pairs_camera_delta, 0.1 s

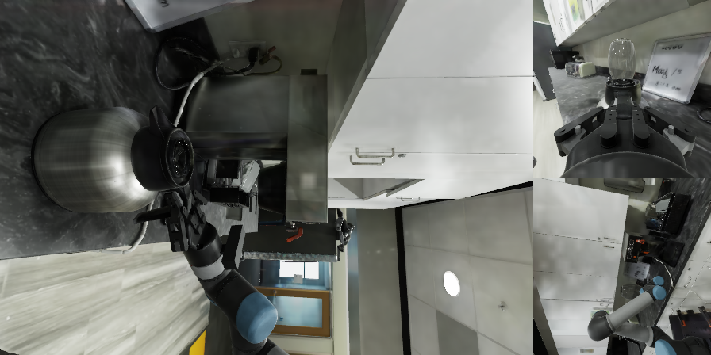R -154 25 441, -19 -81 -55, 9 -57 82, 19. Camera 342, 100 2 -9

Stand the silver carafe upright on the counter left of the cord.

position x=-8 y=+4 z=+4 rotation rx=+0.0 ry=-0.3 rz=-0.1 grip=-18
